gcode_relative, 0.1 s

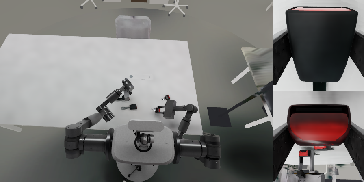R 384 -164 66, 16 70 -70, -97 23 1, 50. L 520 157 26, 0 1 -100, -98 -20 0, 50. Camera -109 40 1359, 47 1 -88, 5 -100 1

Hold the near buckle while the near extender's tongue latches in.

T1 G91 G1 X16.5 Y12.5 Z-1.6 A1.0 B-0.1 C1.4 S38.4
T2 G91 G1 X0.0 Y0.0 Z0.0 A0.0 B0.0 C0.0 S38.3
